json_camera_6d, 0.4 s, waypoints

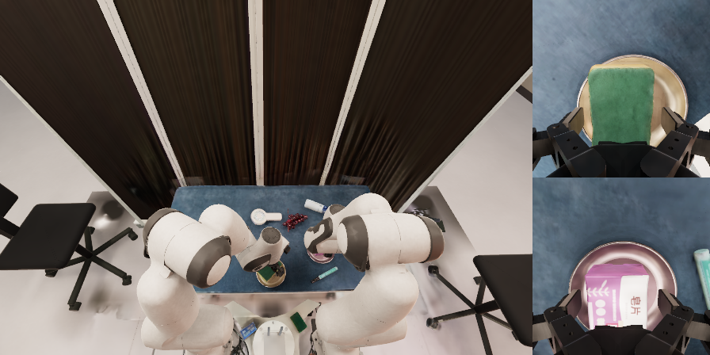R 280 337 1164, 1 64 77, 9 76 -64, 85. L 17 416 1101, 0 64 77, 73 52 -43, 85. Camera 1153, 0 -64 -77
{"right": {"position": [0.280, 0.337, 1.164], "rotation": [0.996, -0.074, 0.052, 0.090, 0.763, -0.640], "gripper": 0.085}, "left": {"position": [0.017, 0.416, 1.101], "rotation": [0.679, -0.563, 0.471, 0.734, 0.523, -0.433], "gripper": 0.085}}

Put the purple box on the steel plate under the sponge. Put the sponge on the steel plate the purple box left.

{"right": {"position": [0.279, 0.345, 1.174], "rotation": [0.996, -0.073, 0.053, 0.090, 0.764, -0.639], "gripper": 0.085}, "left": {"position": [0.016, 0.423, 1.111], "rotation": [0.679, -0.563, 0.472, 0.735, 0.523, -0.433], "gripper": 0.085}}
